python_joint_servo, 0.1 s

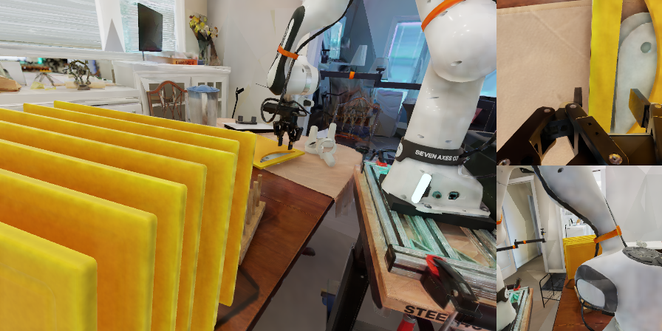R joints -17 28 -19 -135 27 160 61, 377 -313 91, -2 1 -100, 87 -49 -3, 51. Camera 258 657 420, 25 -88 -41, -95 -30 7
arm.servo_j([-0.290, 0.494, -0.330, -2.353, 0.468, 2.786, 1.056])
arm.gripper.move(0.051)

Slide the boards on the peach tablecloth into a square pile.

arm.servo_j([-0.276, 0.467, -0.336, -2.391, 0.475, 2.817, 1.067])
arm.gripper.move(0.052)
